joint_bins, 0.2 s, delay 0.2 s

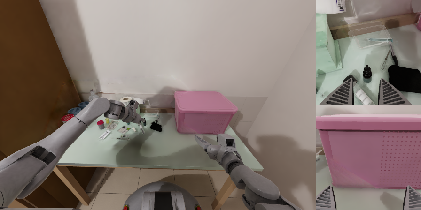R joints -114 0 5 -147 3 -34 3, 331 -256 118, 94 0 -34, 0 -100 0, 118. L joints 41 40 27 -107 -75 64 32, 522 154 91, 67 -22 -71, -32 -95 -1, 44. Base. Camera -119 25 597, 86 0 -50, 0 -100 0

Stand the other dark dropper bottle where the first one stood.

128 128 128 128 128 128 128 251 127 128 128 128 128 128 128 94 128 128 128
